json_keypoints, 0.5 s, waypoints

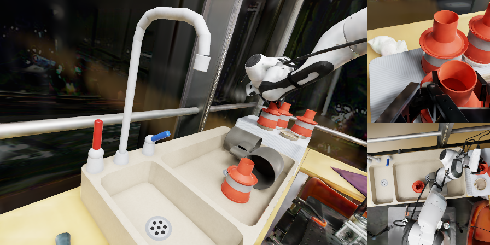R 648 -456 300, -16 -84 -51, -98 18 0, 47. Camera 313 576 428, 64 -69 -34, -66 -72 23
{"arm": {"points": [667.7, -354.6, 361.0, 681.2, -462.0, 299.5, 615.6, -449.7, 299.7]}}

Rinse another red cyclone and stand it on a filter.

{"arm": {"points": [667.1, -353.3, 361.4, 689.7, -461.8, 298.7, 606.2, -446.1, 299.0]}}
